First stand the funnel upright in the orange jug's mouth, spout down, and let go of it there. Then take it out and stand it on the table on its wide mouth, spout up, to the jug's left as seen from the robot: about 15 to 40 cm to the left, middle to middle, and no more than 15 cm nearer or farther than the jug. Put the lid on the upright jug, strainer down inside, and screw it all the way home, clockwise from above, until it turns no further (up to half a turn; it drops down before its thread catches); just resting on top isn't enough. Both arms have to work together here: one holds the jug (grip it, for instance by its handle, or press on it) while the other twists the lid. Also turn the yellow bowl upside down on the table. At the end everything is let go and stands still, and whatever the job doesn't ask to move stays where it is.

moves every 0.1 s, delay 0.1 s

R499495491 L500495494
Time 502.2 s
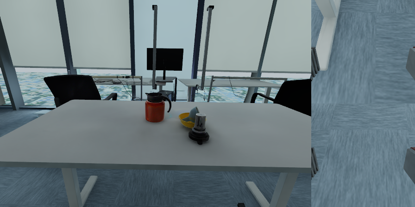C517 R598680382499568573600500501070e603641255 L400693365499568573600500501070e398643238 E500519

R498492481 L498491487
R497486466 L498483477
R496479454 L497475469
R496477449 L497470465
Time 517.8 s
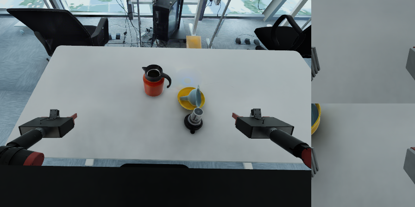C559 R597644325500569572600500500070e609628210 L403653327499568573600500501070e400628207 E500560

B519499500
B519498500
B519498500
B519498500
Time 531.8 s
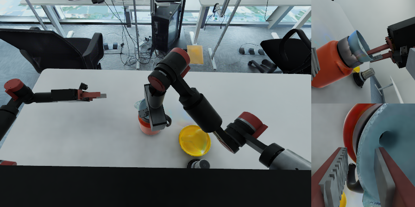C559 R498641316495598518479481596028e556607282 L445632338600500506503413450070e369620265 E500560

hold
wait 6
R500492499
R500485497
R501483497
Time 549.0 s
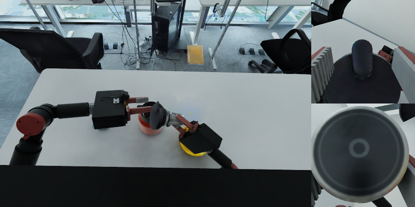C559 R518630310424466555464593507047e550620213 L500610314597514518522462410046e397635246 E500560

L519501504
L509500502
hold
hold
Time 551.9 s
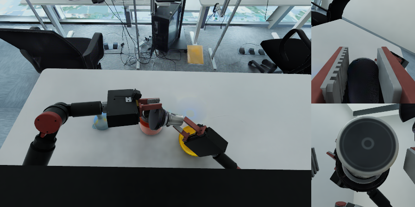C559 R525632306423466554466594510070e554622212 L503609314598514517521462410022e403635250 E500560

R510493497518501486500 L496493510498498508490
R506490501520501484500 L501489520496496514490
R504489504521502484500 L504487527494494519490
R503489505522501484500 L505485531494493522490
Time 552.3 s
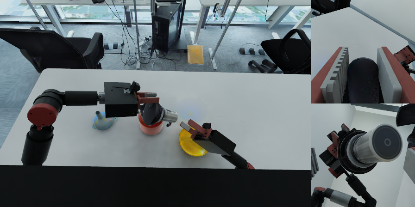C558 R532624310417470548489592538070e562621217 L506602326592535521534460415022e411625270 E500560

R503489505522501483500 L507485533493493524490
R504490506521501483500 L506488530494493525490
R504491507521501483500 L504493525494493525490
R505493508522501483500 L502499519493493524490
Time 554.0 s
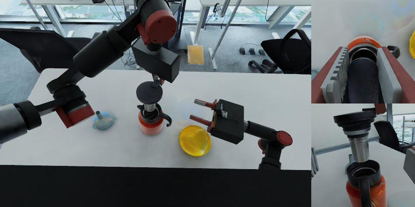C558 R538616319407500537537514592070e577628229 L507609344510598514581500442022e447575308 E500560

R493520501501500494474 L503511499
R487537502501499490483 L504522498500501499490
R482550503501499487494 L503531498
R479555503501499486500 L501536499
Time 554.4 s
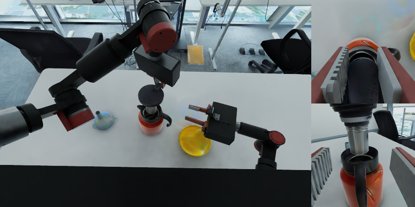C558 R532634321408515537538505592045e577628228 L509619344512598514581499441022e446580307 E500560

R477556503501499486500 L501538500
R477543504500499489500 L500531500
R477529506500500493500 L499522499
R479517506500500497500 L500516499e502514491
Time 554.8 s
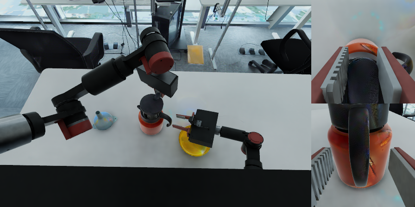C558 R522652323411528536538500593045e575628227 L509631344511598514581499441022e444587304 E500560

R482507506 L500513500e504513490
R490502504 L500507499
R498500501 L500502500
hold
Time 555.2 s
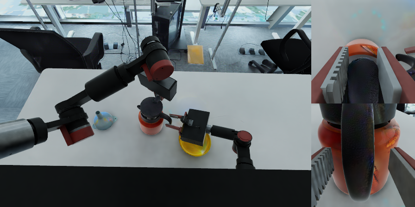C558 R519653324411528536537500593045e573627228 L509634343511598514581499441022e444590303 E500560

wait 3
L499500500
L498502500
L497503500
L497502500
L498502499
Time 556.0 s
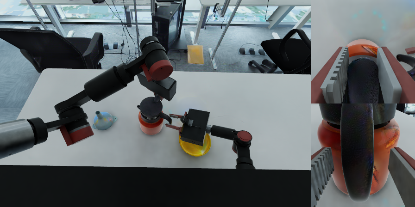C558 R519653324411528536537500593045e573627228 L509635344511598514581499441022e444591302 E500560

L499503499e503507494
L499504500e503507493
L500504499
L500503500
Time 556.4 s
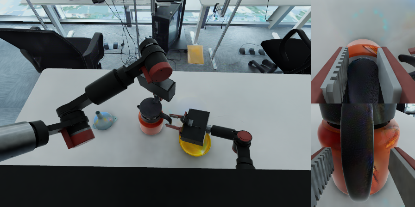C558 R519653324411528536537500593045e573627228 L508636343511598514581499441022e445593301 E500560

L500503500
L500504500
L500504500
L500503500
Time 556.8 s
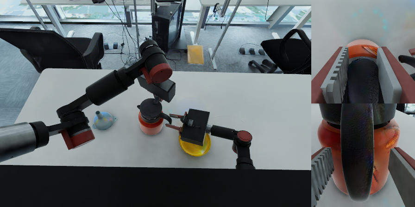C558 R519653324411528536537500593045e573627228 L508637343512598514581499441022e445593300 E500560

L499503500
L499503500e502505495
L500503500e503505495
L500504500
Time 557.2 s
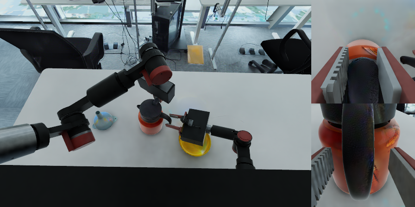C558 R519653324411528536537500593045e573627228 L508639343511598514580499441022e445594299 E500560

L500504500
L500503500
L500500500
L500500500
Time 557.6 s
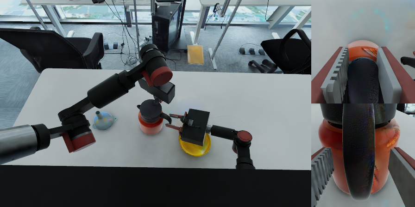C558 R519653324411528536537500593045e573627228 L508640344512598515580499440022e445595299 E500560

hold
L500499500
L500498499
L499499499
hold
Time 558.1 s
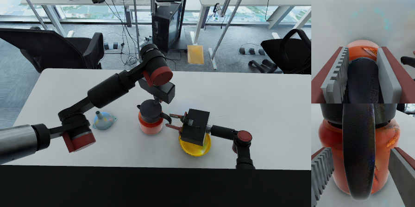C558 R519653324411528536537500593045e573627228 L508640344511598515580499441022e445595299 E500560

hold
hold
R498498499500500500460
R497497498500500500460
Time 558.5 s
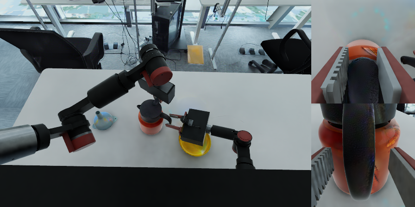C558 R518653324411528536537500593028e572627228 L508640344512598515581499441022e445595299 E500560

R498498499500500500466
R499500500500500500478
R500500500500500500480
R500500500500500500480
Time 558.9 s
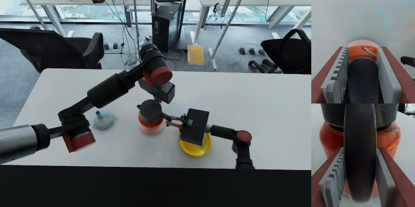C558 R518652324411528536537499593021e572627228 L508640344512598515581499441022e445595299 E500560

R500500500500500500480
hold
L503500498500506500490
L505500497500512500490
L508499493500522500490
L510499489500530500490
L509499488500531500490
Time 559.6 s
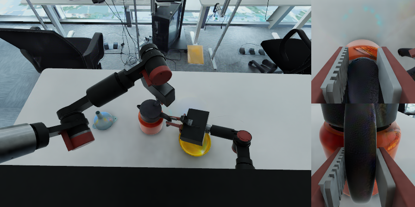C558 R518652324411528536537499593021e572627228 L511640340515598510558499418022e444594300 E500560

L507500486500531500490e500500500
L505500485500531500490e501501498
L504500485500531500490
L502499485500531500490
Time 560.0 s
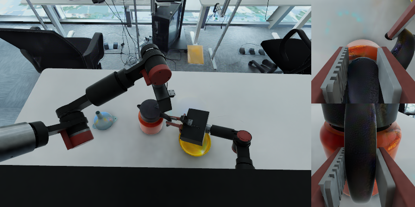C558 R518652324411528536537499593021e572627228 L514640334519598502513499401022e444593301 E500560

L500499484500532500490
L497500485500532500490e501500499
L496500485500531500490e503501497
L497500489500521500490
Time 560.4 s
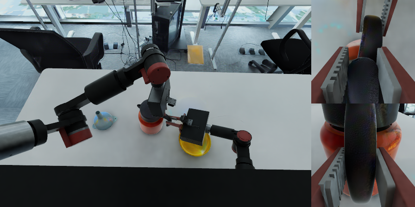C558 R518652325411528536538499593021e572627228 L513640326517598492462499407022e443592302 E500560

L497499494500513500490
L497500496500510500490
L497500496500510500490e504502496
L497499496500510500490e505503495
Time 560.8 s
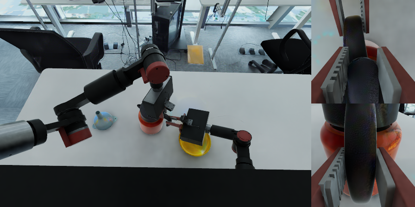C558 R518652325411528536538499593021e572627228 L512640324515598490447499415022e443592302 E500560

L498500496500510500490
L497500496500511500490
L500500500500500500490
L500500500500500500490
